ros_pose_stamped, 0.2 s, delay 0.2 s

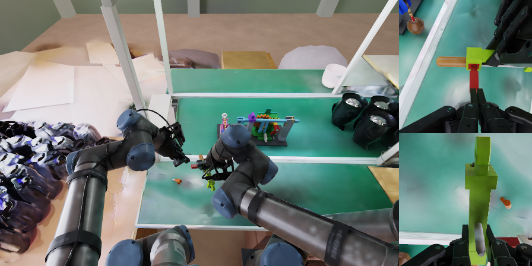R 341 -14 178, 17 27 -95, -27 94 22, 19. L 354 72 225, 8 -53 -84, -95 -29 9, 2. Camera -85 -1 914, 65 2 -76, 3 -100 -1
right_pose: {position: {x: 0.3410, y: -0.0139, z: 0.1782}, orientation: {x: -0.123, y: 0.979, z: 0.125, w: 0.101}}
right_gripper: {position: 0.0188}
left_pose: {position: {x: 0.3540, y: 0.0718, z: 0.2246}, orientation: {x: 0.779, y: -0.561, z: 0.198, w: 0.199}}
left_gripper: {position: 0.0022}

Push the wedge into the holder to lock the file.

right_pose: {position: {x: 0.3408, y: -0.0138, z: 0.1781}, orientation: {x: -0.123, y: 0.979, z: 0.125, w: 0.101}}
right_gripper: {position: 0.0000}
left_pose: {position: {x: 0.3525, y: 0.0738, z: 0.2048}, orientation: {x: 0.777, y: -0.564, z: 0.196, w: 0.197}}
left_gripper: {position: 0.0021}
